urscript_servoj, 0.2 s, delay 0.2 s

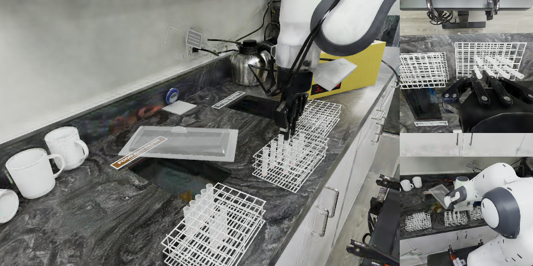R joints 14 -6 4 -152 2 146 9, 403 132 71, 0 0 -100, -10 99 0, 27. Camera 105 671 414, 66 -57 -49, -68 -73 -7
servoj([0.2384, -0.1127, 0.0763, -2.6507, 0.0432, 2.5535, 0.1592])
rq_move(178)

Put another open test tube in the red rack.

servoj([0.2385, -0.1097, 0.0763, -2.6468, 0.0432, 2.5535, 0.1593])
rq_move(185)
